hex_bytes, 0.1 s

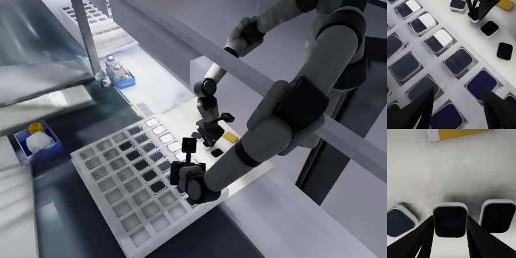R 63 835 749, -1 100 0, 58 1 -82, 36. L -13 726 530, 5 70 71, 100 0 -7, 55. Camera 846, 0 71 70, 100 0 0

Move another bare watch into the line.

803802813800800800ABD800800800800800800654
